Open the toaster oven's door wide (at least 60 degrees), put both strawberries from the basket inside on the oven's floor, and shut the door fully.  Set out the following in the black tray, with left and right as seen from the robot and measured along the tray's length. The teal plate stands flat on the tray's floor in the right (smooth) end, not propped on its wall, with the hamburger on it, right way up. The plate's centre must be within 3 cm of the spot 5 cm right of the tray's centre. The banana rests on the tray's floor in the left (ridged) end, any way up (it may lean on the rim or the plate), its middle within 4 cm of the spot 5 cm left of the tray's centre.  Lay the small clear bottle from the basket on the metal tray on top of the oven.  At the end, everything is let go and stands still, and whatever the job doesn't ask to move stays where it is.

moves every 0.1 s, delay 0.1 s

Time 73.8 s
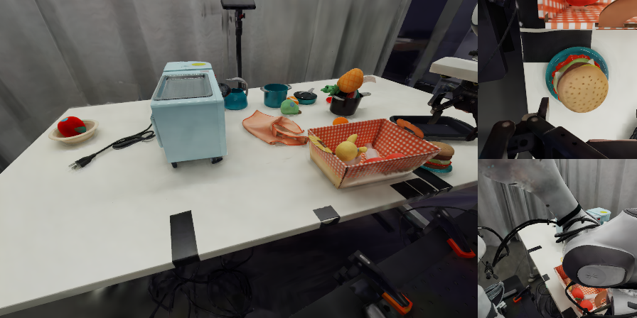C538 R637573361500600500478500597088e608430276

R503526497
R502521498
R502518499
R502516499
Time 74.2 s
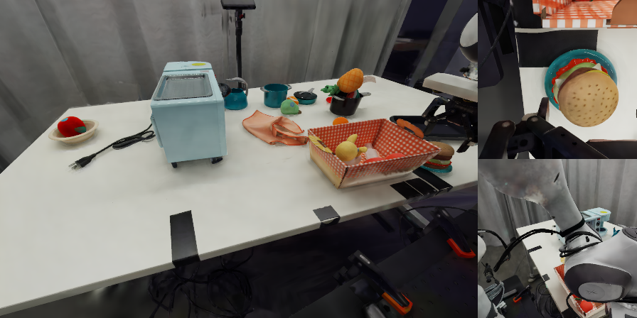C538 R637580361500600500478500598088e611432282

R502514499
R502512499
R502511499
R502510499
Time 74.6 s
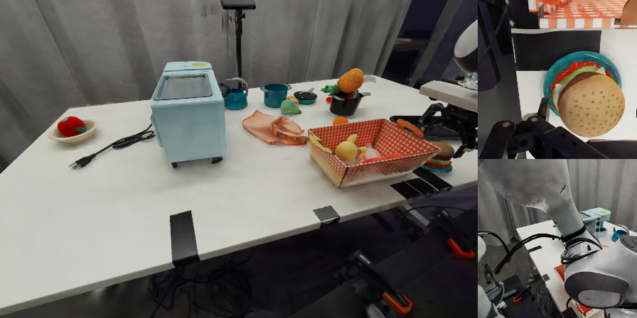C538 R637584360499600500478500598088e612434286

R502510499
R502507499
R502504499
R502501500
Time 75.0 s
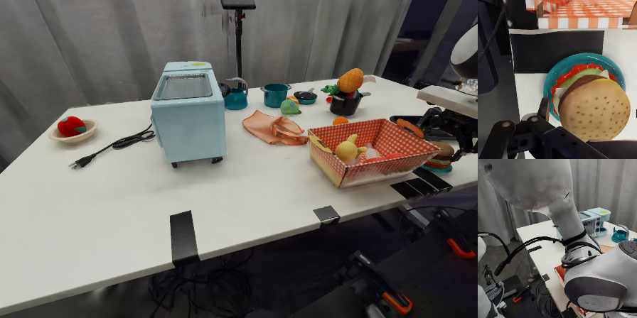C538 R637587360499600500478500598088e613435288

R502500500
hold
hold
hold
hold
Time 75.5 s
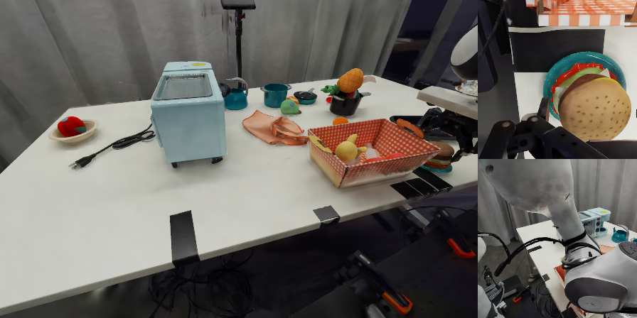C538 R638587360500600500478500597088e613435288

hold
hold
hold
R500500500501500500460
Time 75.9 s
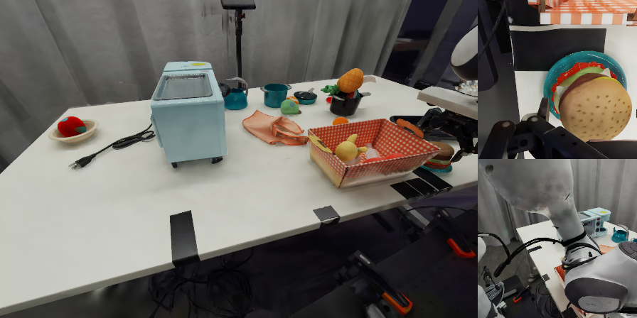C538 R638587360500600500477501597088e613435288

R500500500501500500460
R499500499500500500460
R499500498500500500460
R499501498500500500460
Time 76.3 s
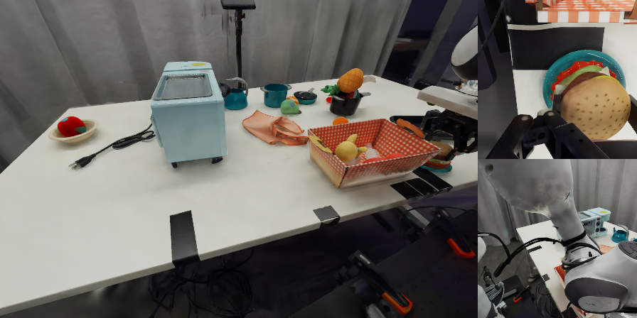C538 R638586361500600500477500597065e613435288

R499501497500500500460
R499501497500500500460
R499501497500500500460
R499501498
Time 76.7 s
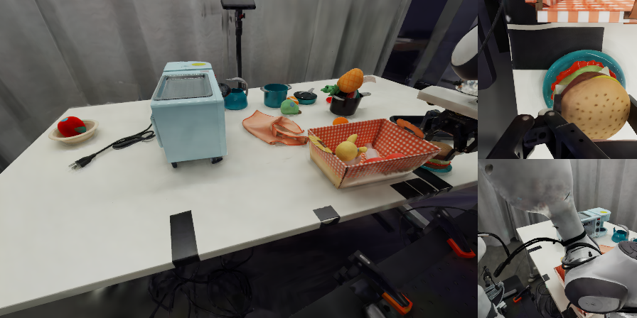C538 R638586361501600501477499597065e613435288

R499501498
R499501498
R499501498
R499486498
R499471498
R499456498
R499443500
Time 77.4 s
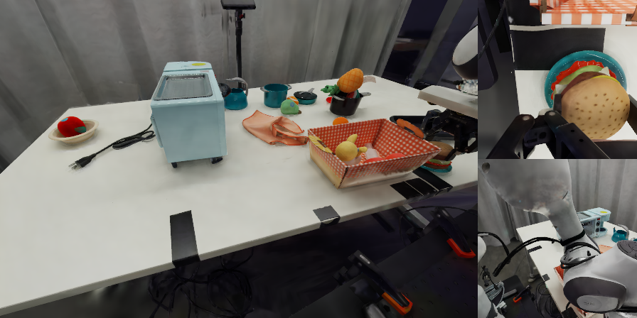C538 R638584360500600500477500597064e612434285

R500450501
R499463501
R498477500
R498487499
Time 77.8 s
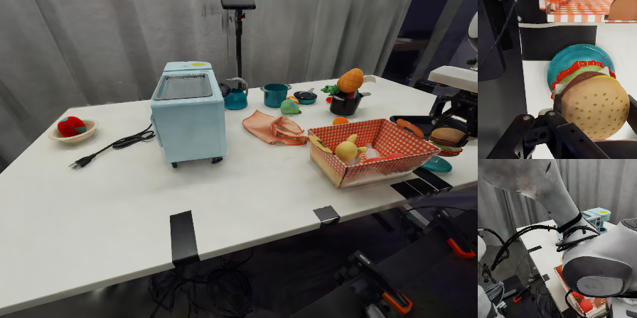C538 R638574360501600501477500597064e609431277

R498491500
R499491501
R499490503
R499491503
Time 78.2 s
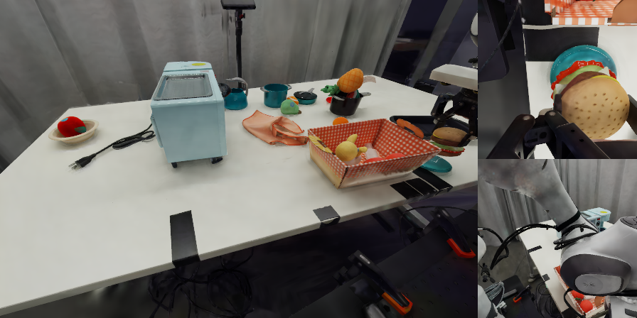C538 R638573359501600500477500597064e608430276

R499494504
R499497503
R499500502
R500502502
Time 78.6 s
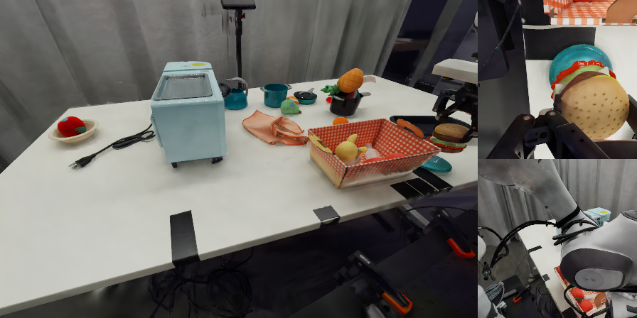C538 R638571360501600501477500597064e608430275

R500502501
R500502501
R501502501
R501502501
R501502501
R500502501
R500502501
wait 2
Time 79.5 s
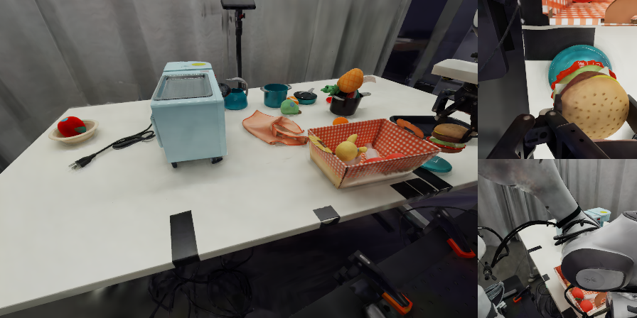C538 R638571360500600500477500597064e608430275

hold
hold
hold
R506498513
R512496527
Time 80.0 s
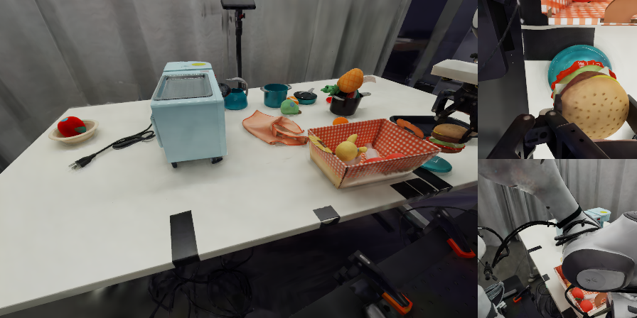C538 R638571361500600500477500597064e609430276

R517495536
R520496543
R521497545
R521498544
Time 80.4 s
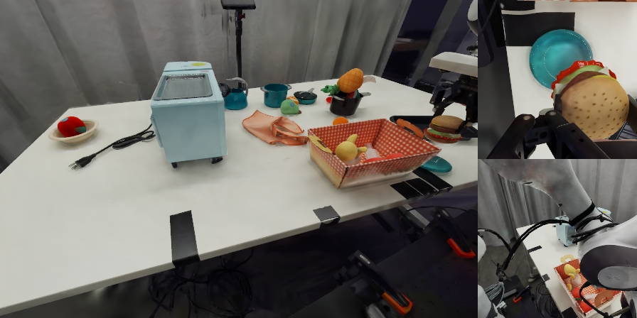C538 R643569371501600501477499597063e611432281

R521499545
R522498546
R522498545
R522499546
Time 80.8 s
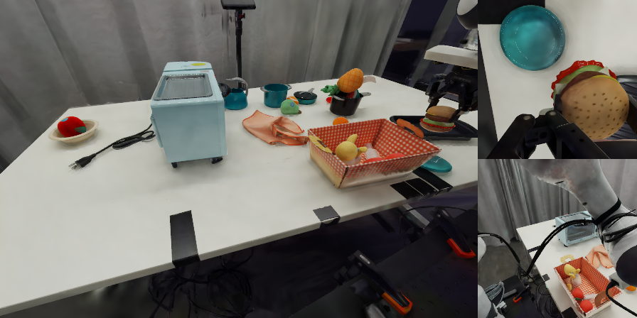C538 R648567384501600501477499597063e614436290

R523501547
R522503545
R520515541
R518526536
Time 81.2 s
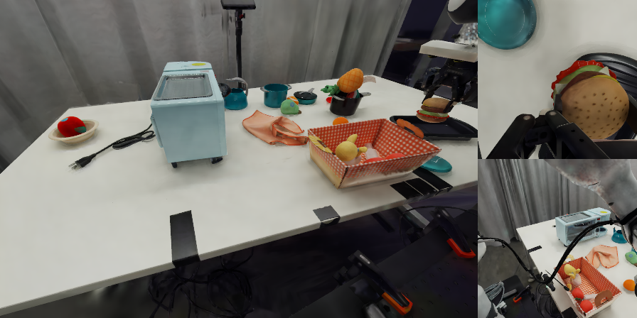C538 R654567396501600501477499597063e617441299

R516533531
R512527522
R509526515
R506522510
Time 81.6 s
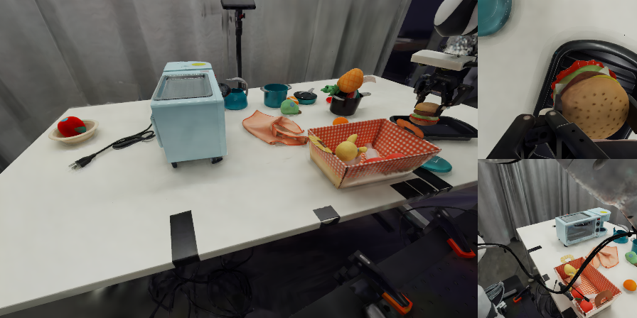C538 R657575403500600499477501597063e621448307

R505520507
R504518506
R504515505
R504513505
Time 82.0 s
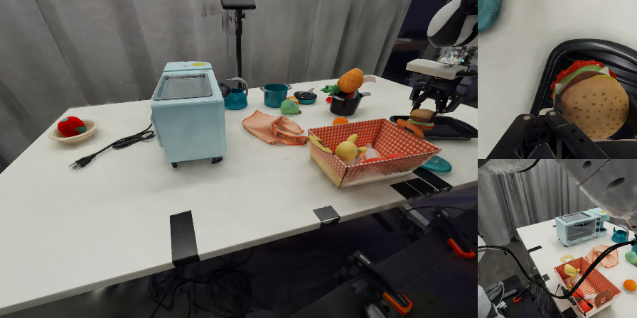C538 R657581403500600498477501597063e622451310

R504511505
R504511505
R504511505
R503510505
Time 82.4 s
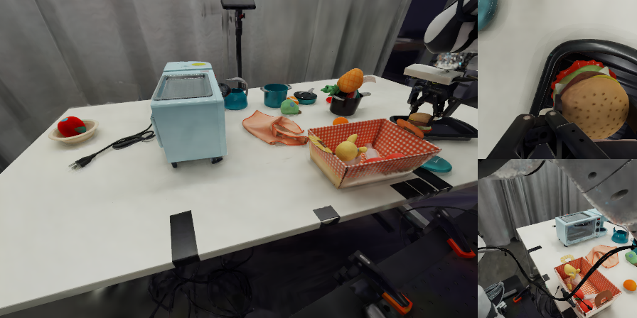C538 R657584403500600498477501597063e622452311

R503507505
R503504505
R503502504
R503501504
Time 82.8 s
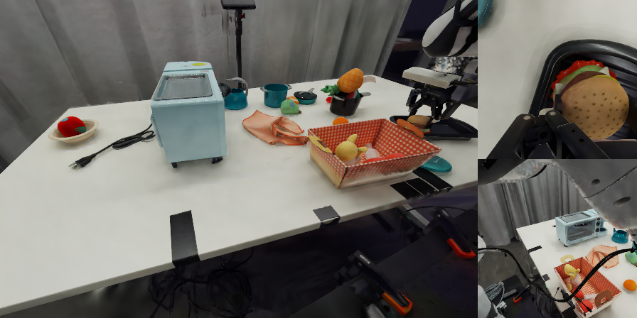C538 R657586404500600499477501597063e623453312

R503501503
R502501501
hold
hold
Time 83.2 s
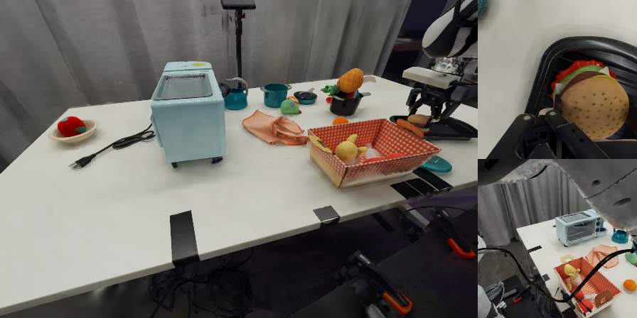C538 R658586405500600500477500597063e623453312

hold
hold
R500500499500500501517
R500500499500500501517
R500480498500500501517
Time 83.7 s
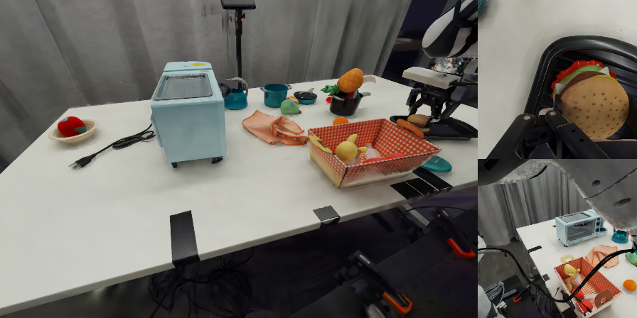C538 R658586404500600500477500597069e623453312

R499459498500500501511
R488448484
R477443467
R469459453
